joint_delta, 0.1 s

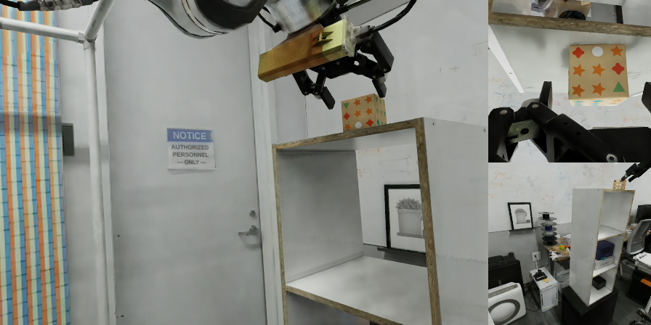R joints 30 -23 -42 -124 6 154 -30, 616 -146 349, 75 11 -65, -15 99 -1, 87. Camera 151 -453 237, 58 81 4, 81 -58 -7

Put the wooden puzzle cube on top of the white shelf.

R451434544484462456526501
